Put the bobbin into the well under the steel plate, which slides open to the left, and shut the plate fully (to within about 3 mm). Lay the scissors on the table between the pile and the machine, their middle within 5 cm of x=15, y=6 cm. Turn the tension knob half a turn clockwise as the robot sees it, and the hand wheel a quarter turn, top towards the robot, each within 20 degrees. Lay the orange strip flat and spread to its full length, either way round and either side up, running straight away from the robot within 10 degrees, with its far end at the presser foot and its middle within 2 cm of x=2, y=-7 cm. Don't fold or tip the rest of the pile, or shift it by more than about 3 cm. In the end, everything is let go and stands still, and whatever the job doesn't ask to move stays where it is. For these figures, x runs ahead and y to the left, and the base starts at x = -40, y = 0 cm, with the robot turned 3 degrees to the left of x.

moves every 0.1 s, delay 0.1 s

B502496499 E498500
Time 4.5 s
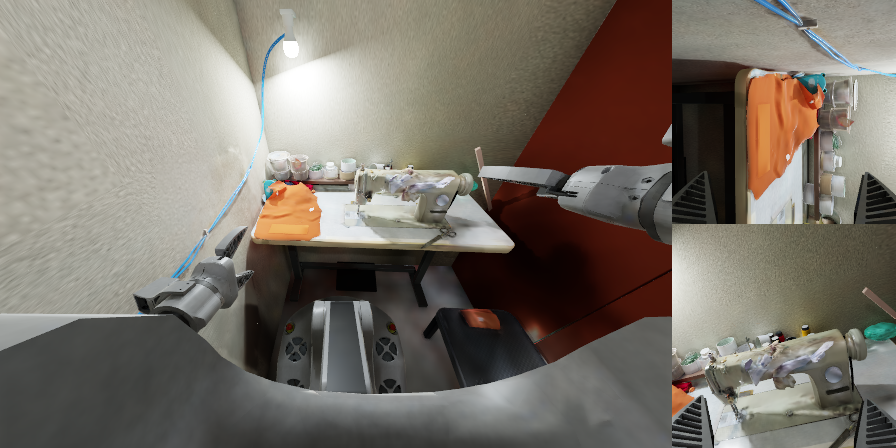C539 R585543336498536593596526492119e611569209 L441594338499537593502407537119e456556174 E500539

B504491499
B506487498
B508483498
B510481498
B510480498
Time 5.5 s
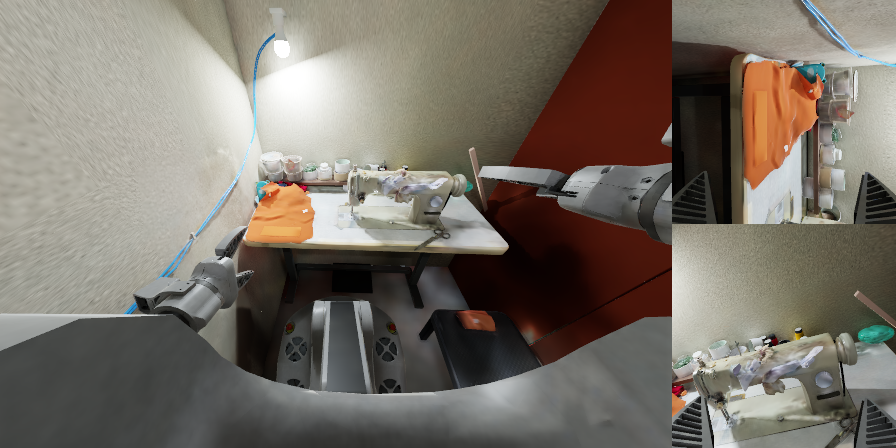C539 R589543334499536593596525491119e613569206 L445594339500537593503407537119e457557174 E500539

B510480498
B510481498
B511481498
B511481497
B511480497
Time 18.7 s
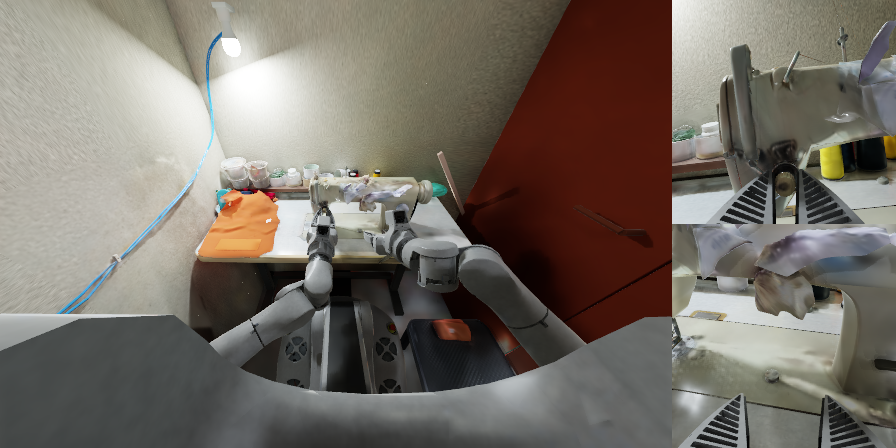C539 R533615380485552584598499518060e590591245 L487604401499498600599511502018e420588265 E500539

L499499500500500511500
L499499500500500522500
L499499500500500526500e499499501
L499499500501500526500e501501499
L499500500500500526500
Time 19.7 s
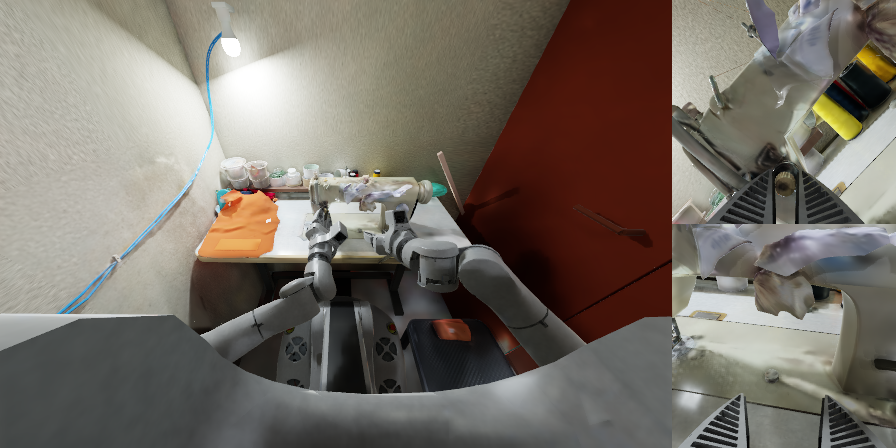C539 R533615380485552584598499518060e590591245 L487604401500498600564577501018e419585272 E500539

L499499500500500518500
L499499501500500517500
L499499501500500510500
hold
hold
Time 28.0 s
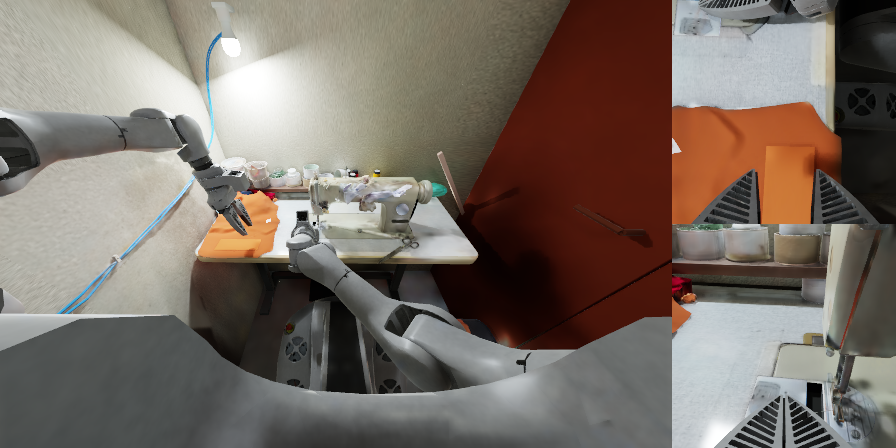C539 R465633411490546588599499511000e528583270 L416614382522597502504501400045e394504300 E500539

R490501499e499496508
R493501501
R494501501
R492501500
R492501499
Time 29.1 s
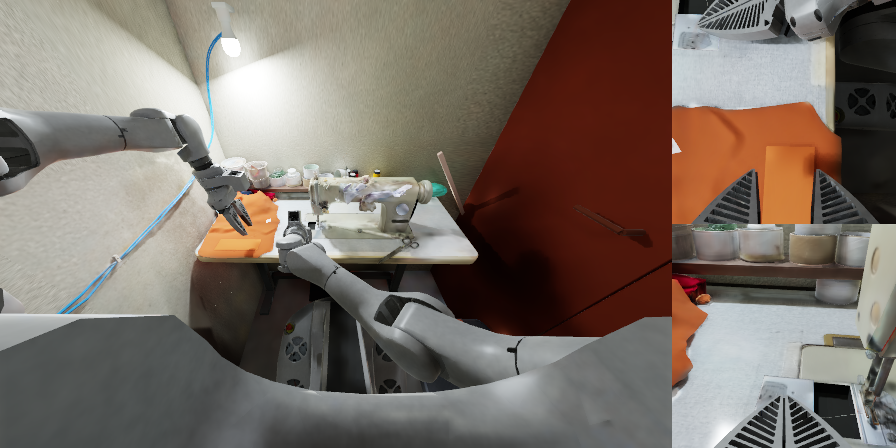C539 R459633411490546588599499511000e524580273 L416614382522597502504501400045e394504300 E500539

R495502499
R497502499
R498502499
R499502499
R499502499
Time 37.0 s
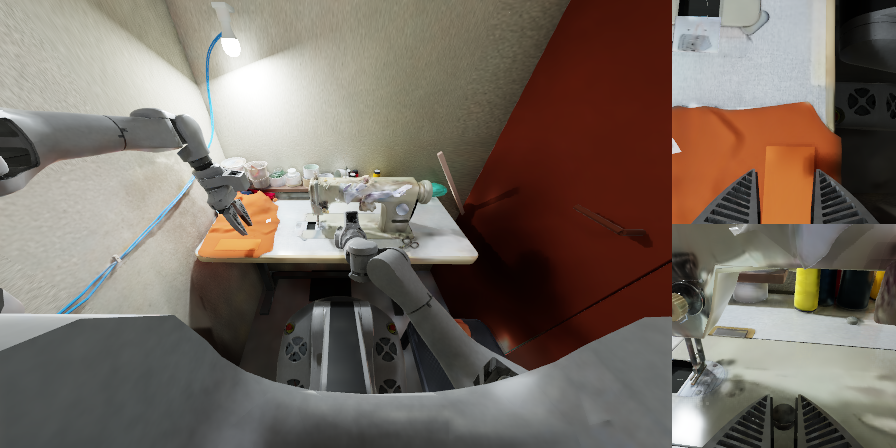C539 R504625398491547588599498511018e555596254 L416614382522597502504501400045e394504300 E500539

R450499503
R454500508
R456501511
R464501517e468487514
R470501521e472486517
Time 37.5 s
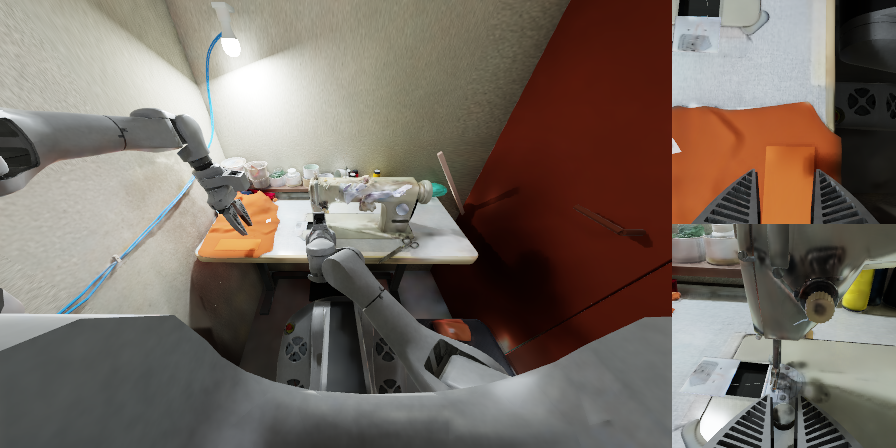C539 R480627400491547588599498511018e540592259 L416614382522597502504501400045e394504300 E500539

R475502524
R479501527
R488498518
R497495508
R501497503
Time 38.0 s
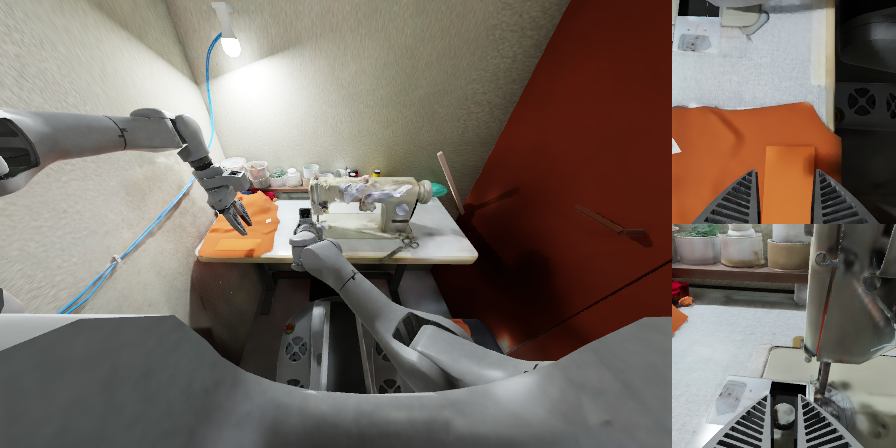C539 R469629408491547588599498511018e530586267 L416614382522597502504501400045e394504300 E500539

R502498503
R502499503
R503499502
R502499501
hold
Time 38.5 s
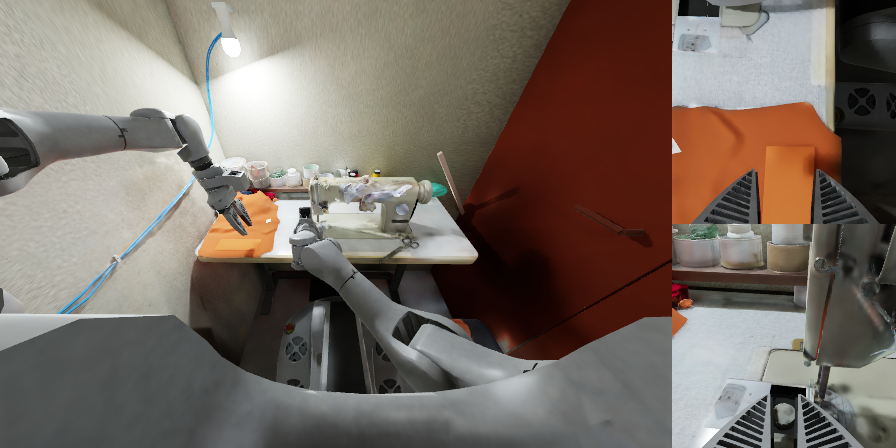C539 R470628409491546588599499511018e530586267 L416614382522597502504501400045e394504300 E500539

hold
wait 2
R500503506
R500506512
R500505514
R499503513
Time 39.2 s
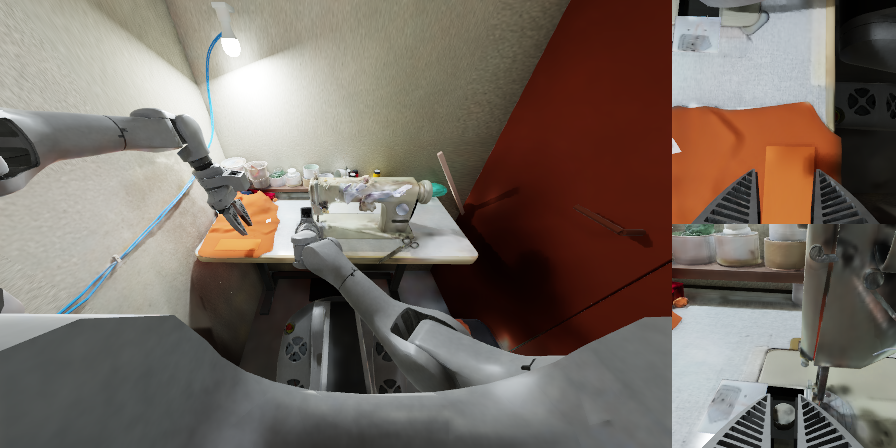C539 R470630412491547588599499511018e530585269 L416614382522597502504501400045e394504300 E500539

R498504509
R498504507e505498510
R499504505e506500509
R502504505
R500503502
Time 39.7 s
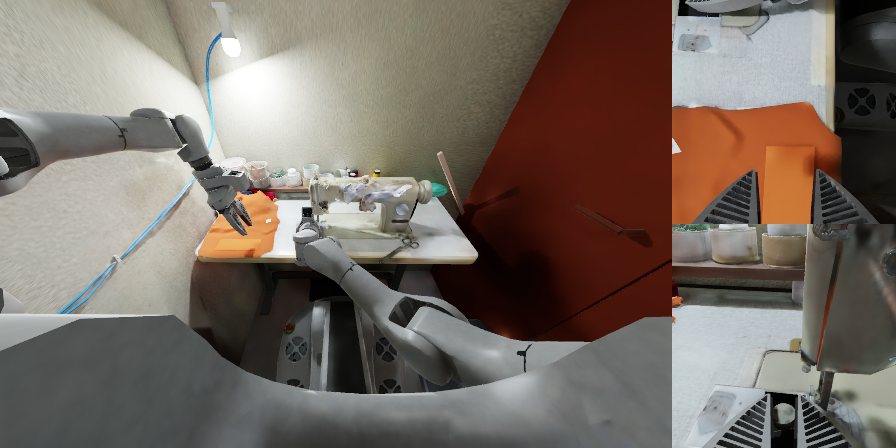C539 R470633415491546588599499510018e530583273 L416614382522597502504501400045e394504300 E500539

R497501499
R496500499500499500514
R496500499500499500507
R497500499
hold
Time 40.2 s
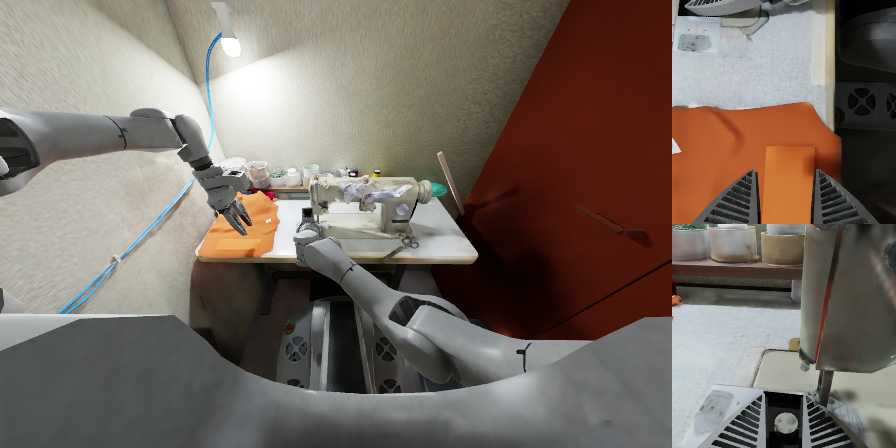C539 R470633416491546588599499511026e530583274 L416614382522597502504501400045e394504300 E500539

hold
hold
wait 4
R499496498
R498492497
R494493495500500500495
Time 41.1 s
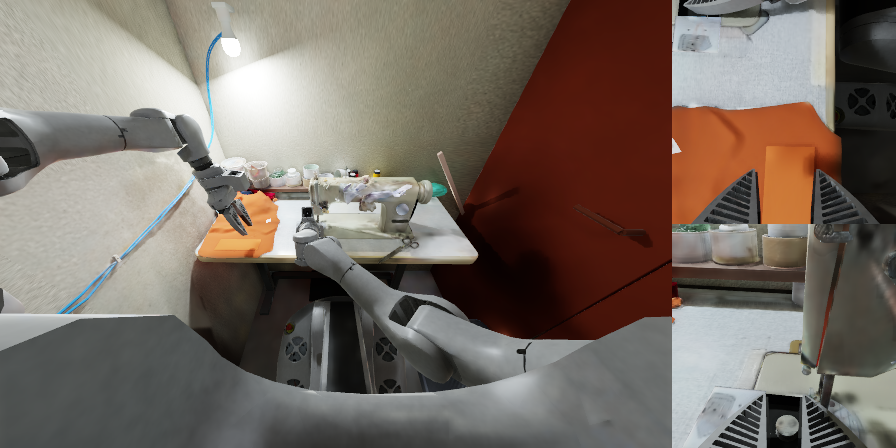C539 R470631416491546588599499511025e530583274 L416614382522597502504501400045e394504300 E500539

R490497492499500500495
R481501490499500500492
R475504490499499500492
R473502492500500500493e487491503
R473499494501500501495
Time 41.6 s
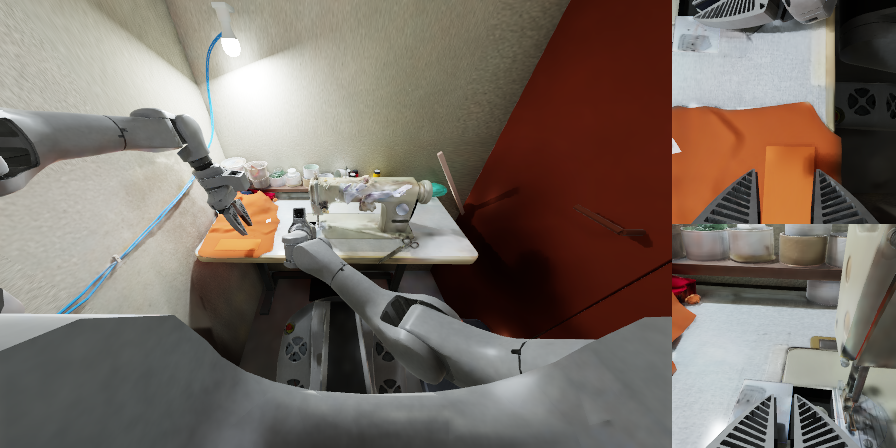C539 R462632411491547588599499511011e526581273 L416614382522597502504501400045e394504300 E500539

R484497499501500501495
R494497500500500500495
R498499501
R499503500
R499505500
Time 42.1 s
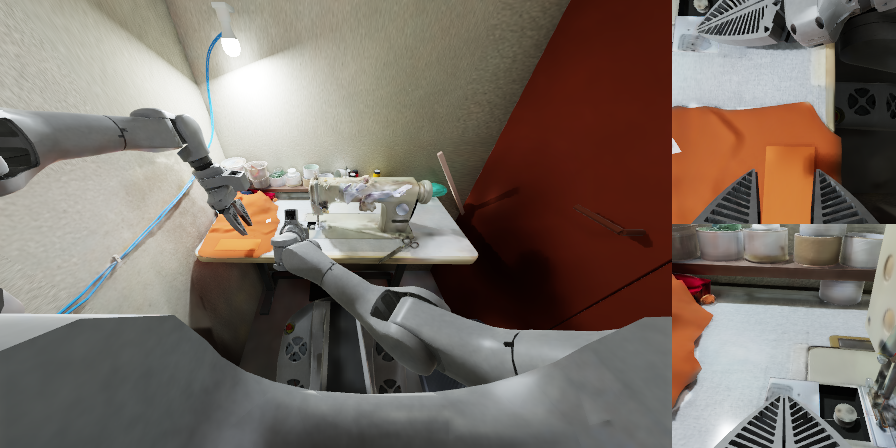C539 R457632410491547588599499511000e523579274 L416614382522597502504501400045e394504300 E500539

R498504500501500501506
R498503500
R499503499
R499503499
R499502499
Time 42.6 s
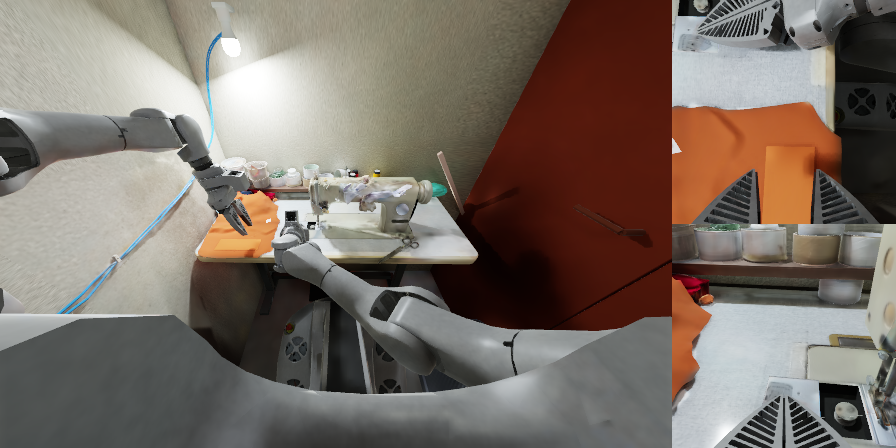C539 R457633411491546588599499511000e523579274 L416614382522597502504501400045e394504300 E500539

R499503499
R499503499
R499502499
R499502498
R499503498
R499502499
R499502499e503501503
R499502499
R501502500
R502502500
R502502500
R502503500
R501504500
R504504500
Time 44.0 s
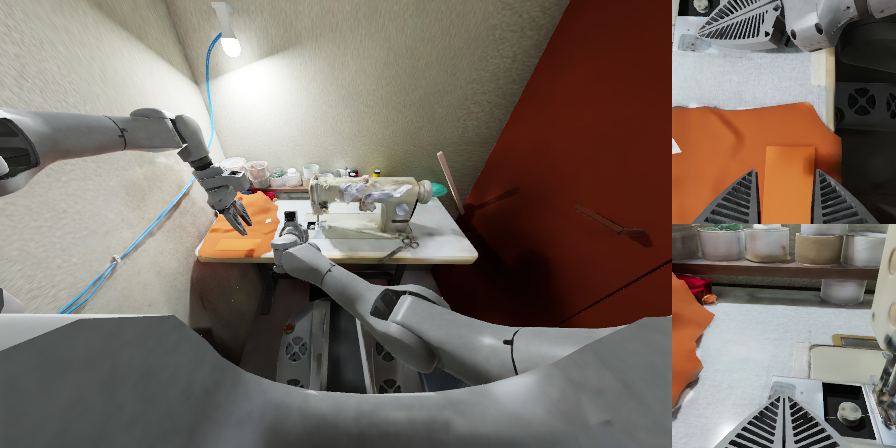C539 R456633411490546588599499511000e524579275 L416614382522597502504501400045e394504300 E500539

R507504499
R509504499
R509504499
R509504499
R510504499
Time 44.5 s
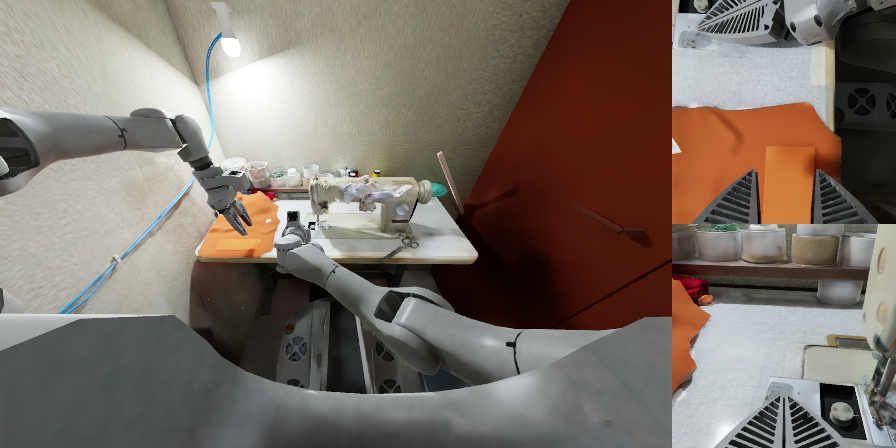C539 R458633411490545589599499511000e526580275 L416614382522597502504501400045e394504300 E500539

R510504499
R510504499
R511504499e510505502
R511504500e510505502
R511504500
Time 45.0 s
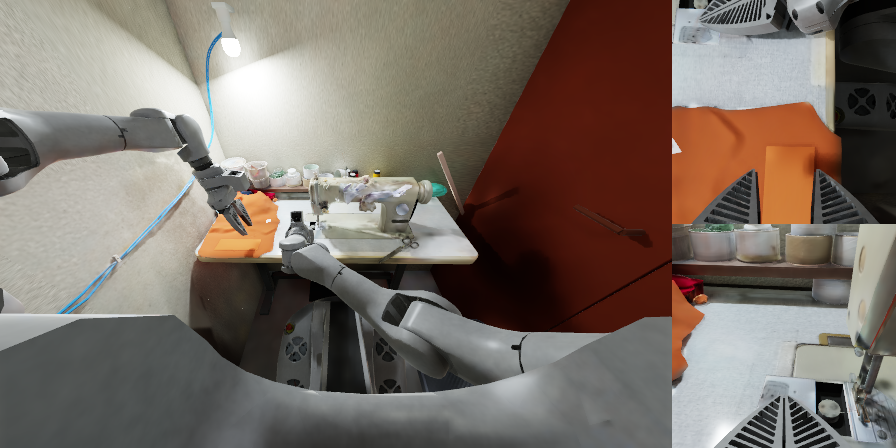C539 R461633411490546588599500512000e529582274 L416614382522597502504501400045e394504300 E500539

R512504500
R512504499
R511504499
R511504500
R512504500
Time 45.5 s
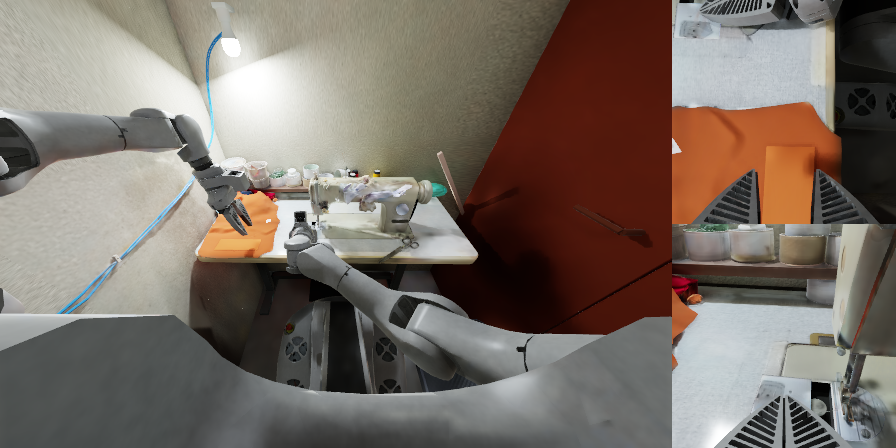C539 R464633411490545589599499512000e532584274 L416614382522597502504501400045e394504300 E500539

R512504500
R512504500
R509504500
R507504500
R505504500
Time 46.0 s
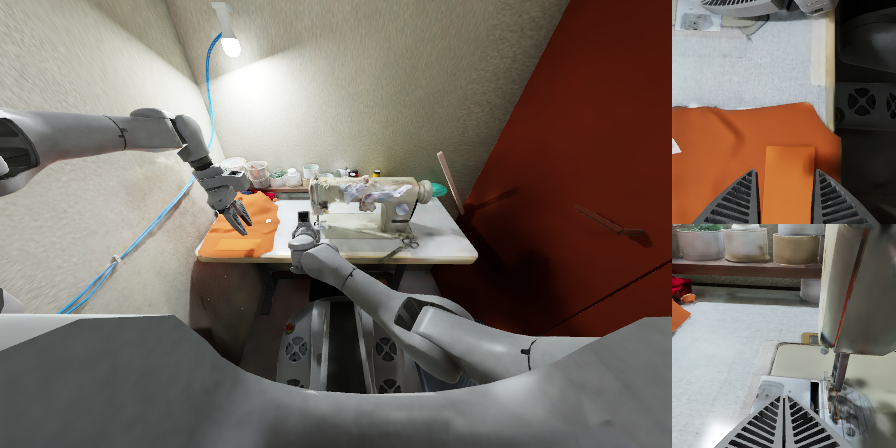C539 R467633411490545589599499512000e534585274 L416614382522597502504501400045e394504300 E500539

R505504500
R505504500
R505504500
R504504499
R504504499
R504504499
R504504499
R504504499
R503504500
R503504499
R503504499
R503504500
R503504499
R503504499
R502504499
R504504499
R507504500
R509504500
R510504499
R510504499
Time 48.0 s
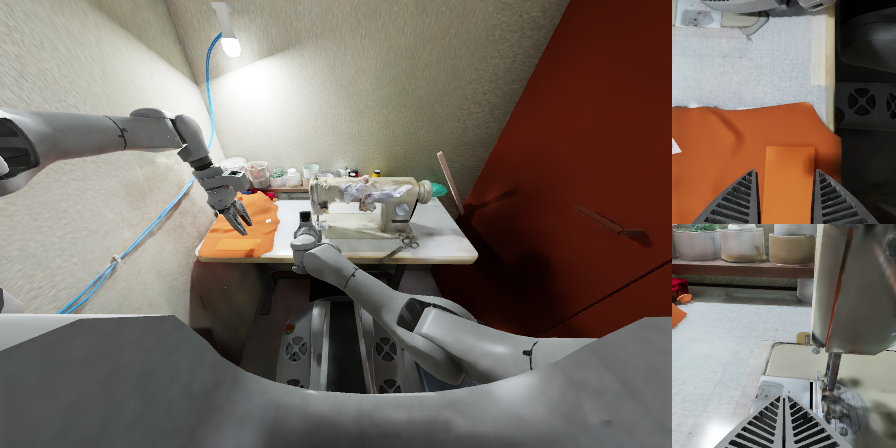C539 R469633411490545589599500512000e535586273 L416614382522597502504501400045e394504300 E500539

R509504499e500502494
R507504500e498501495
R504505498
R502504498
R502504498
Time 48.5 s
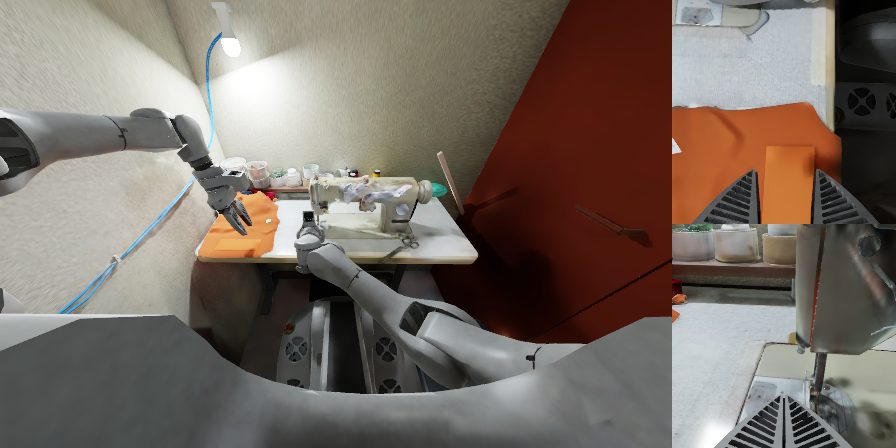C539 R471633411490545589599500511000e536587272 L416614382522597502504501400045e394504300 E500539

R502504498
R502504498
R502504498
R502504498
R502504498
R502504499
R502504499
R502504498
R502504498
R502500499
R501497499
R501493500
R501490502
R495485492500501500528
R489481481500501500528
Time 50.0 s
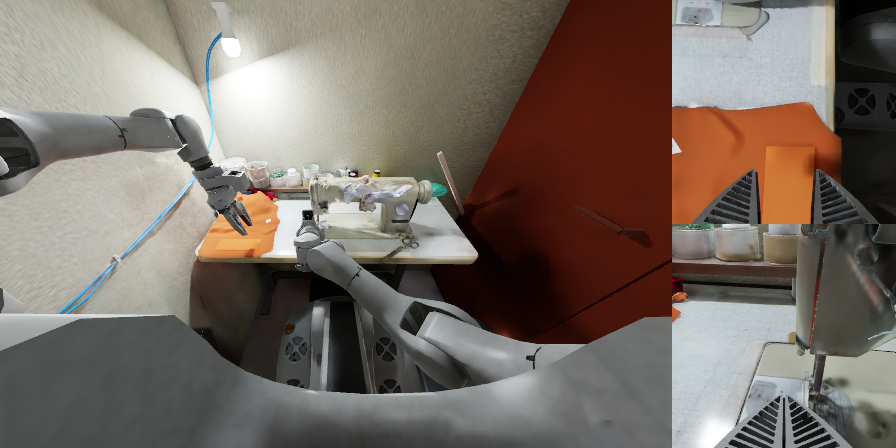C539 R471631410491547588599499511006e536587271 L416614382522597502504501400045e394504300 E500539

R485482475501497499528
R485484475502494496515e497505481
R491486480503491491519e504506486
R489488480502487489513
R492486483504484486518
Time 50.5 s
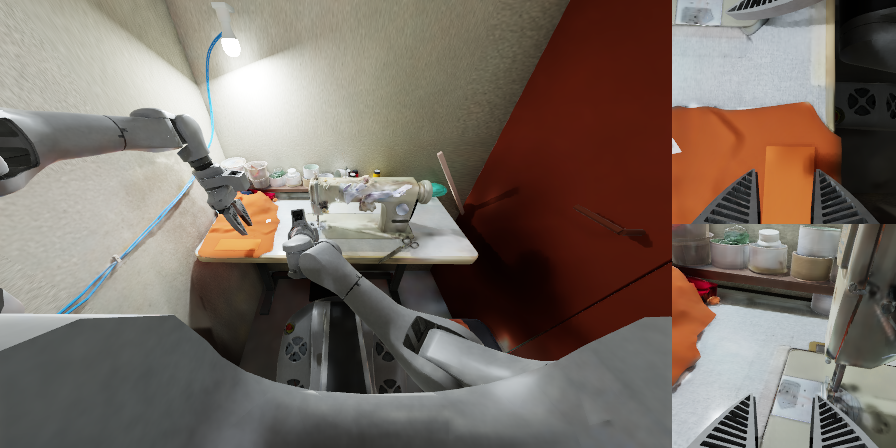C539 R465623399486546588597490521047e537589266 L416614382522597502504501400045e394504300 E500539

R495483487506483484513
R496481490506483483518
R496481490506483484513e525500519
R498479490506483485516e528497522
R500479489505483486511
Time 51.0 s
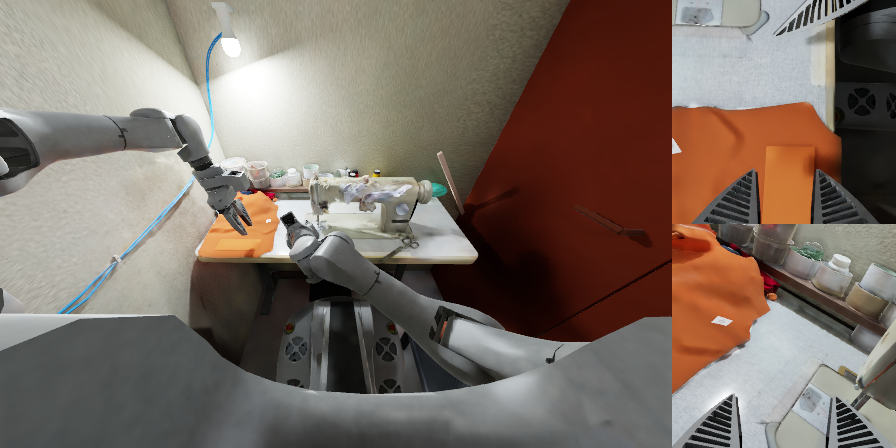C539 R461618390471546584579463548075e550590273 L416614382522597502504501400045e394504300 E500539

R508472490503483490513
R516467490501484493509
R528461491498485497513
R537455492496486501509
R543452492495486503512e573461530
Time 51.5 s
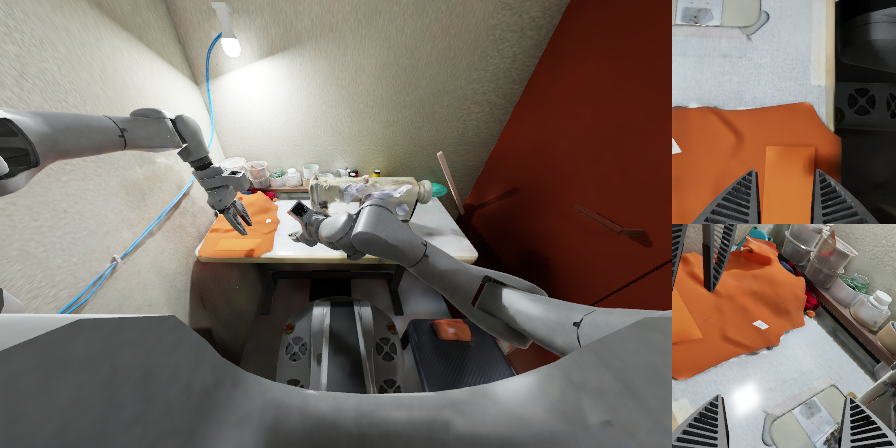C539 R467605381452552571557457570096e571584286 L416614382522597502504501400045e394504300 E500539

R544454490494486503509e578450525
R548447497495487503512
R547449494494486503509
R546452494494487503511
R547454495494488503508
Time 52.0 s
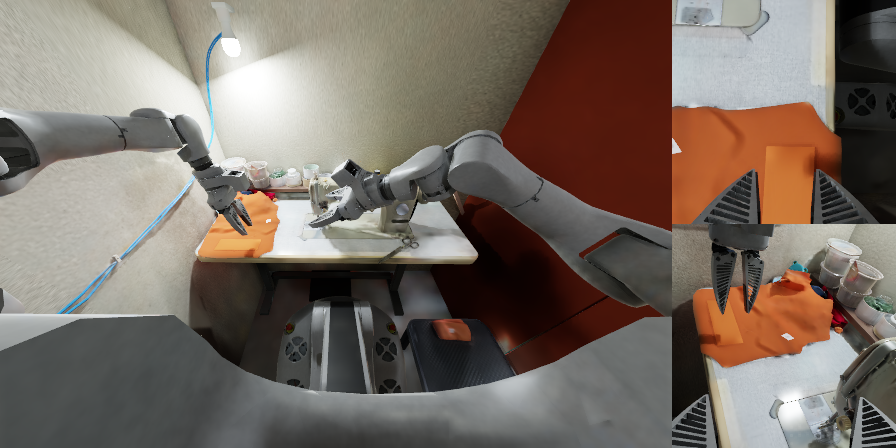C539 R487583372432558545536473589114e605561293 L416614382522597502504501400045e394504300 E500539

R548461500496490501500
R550467506498492498500
R553477515501495493500
R554485521503497490500
R555494524504499488500
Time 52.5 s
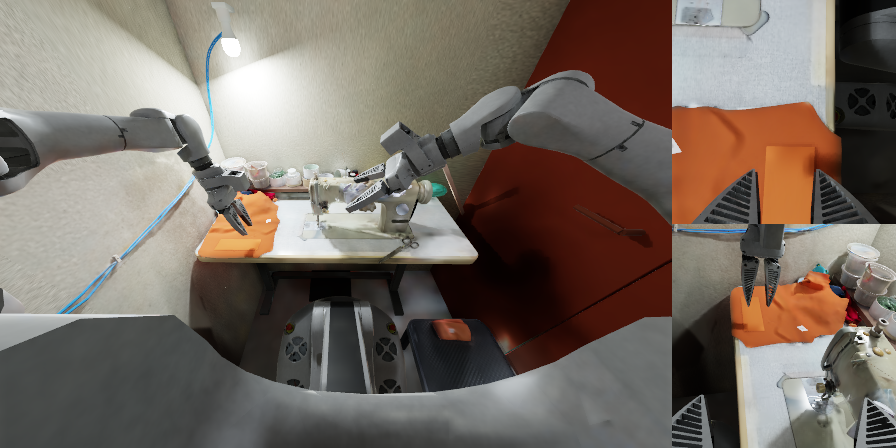C539 R512570372429564529520480596119e620543289 L416614382522597502504501400045e394504300 E500539

R556498527505501486500
R555500527505501485500e502489503
R554499528506500485500e501491503
R553502526505500485500
R554501526505500485500
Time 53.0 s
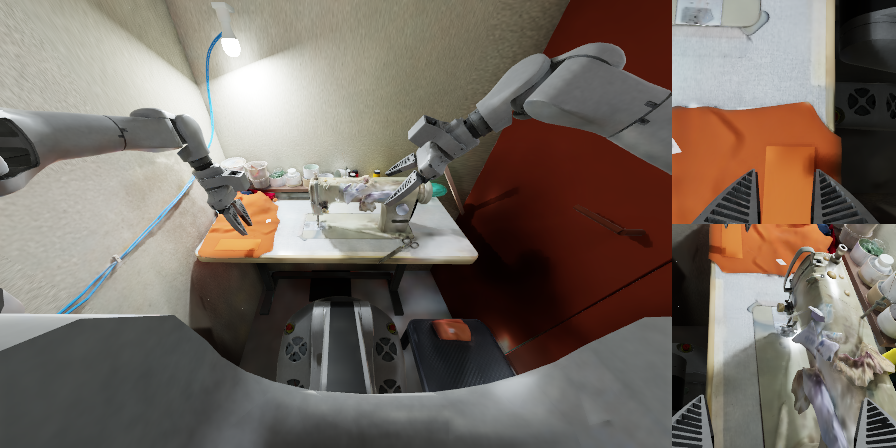C539 R541573385448579534514469594119e622536290 L416614382522597502504501400045e394504300 E500539

R554500527506500485500
R554501527506500485500
R554501526505500485500
R555501526505500485500
R554502526505500485500
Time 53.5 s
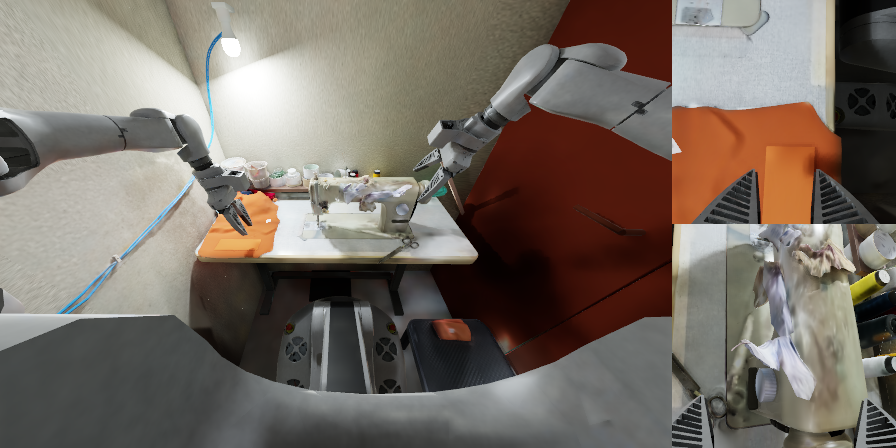C539 R571576398472587541506459591119e622532291 L416614382522597502504501400045e394504300 E500539

R553503525505500485500
R529500515503499491500e501492501
R506498505e501493501
R499490505
R499494504
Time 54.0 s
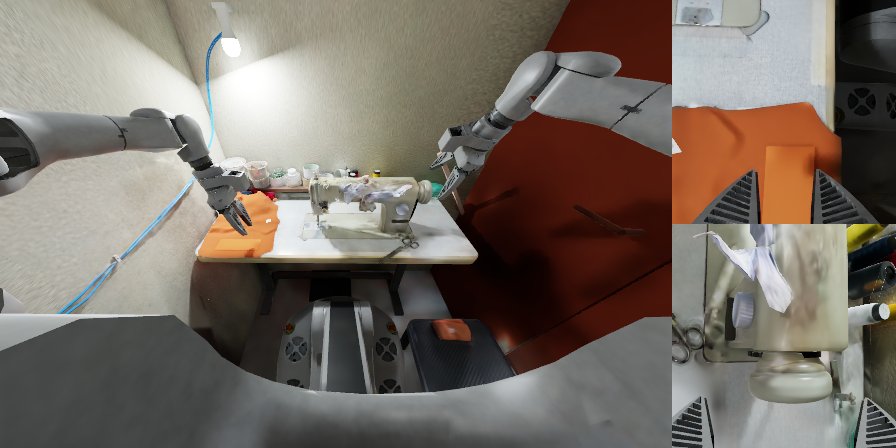C539 R587578405486589544499455590119e622530291 L416614382522597502504501400045e394504300 E500539

R499495503
R499496503
R499497502
R499498502
R499498501
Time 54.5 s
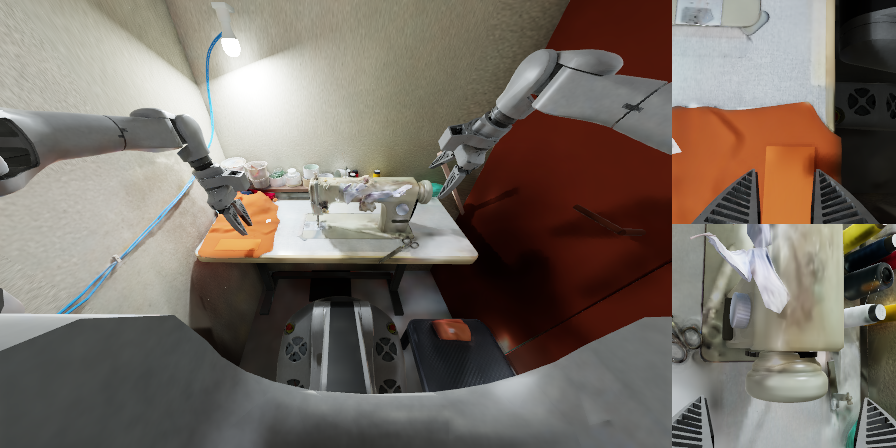C539 R587577405485588545499455589119e622530291 L416614382522597502504501400045e394504300 E500539

R499499501
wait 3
R498510506
R496520511
R495530511499500500495
R495534510498500500495
R496532509498500500491
